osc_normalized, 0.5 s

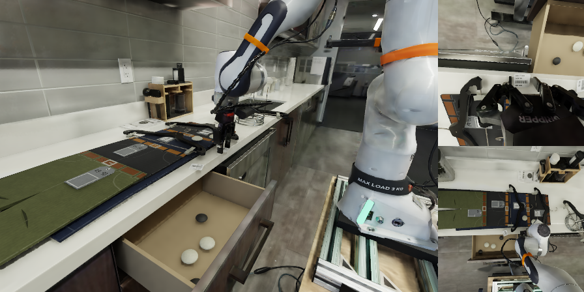R 478 -4 205, 0 0 -100, -10 99 0, 60. Camera 80 649 523, 50 -78 -37, -83 -55 3

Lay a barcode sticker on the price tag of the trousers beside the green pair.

[-0.004, -0.004, 0.035, -0.006, -0.002, -0.014, 0.27]
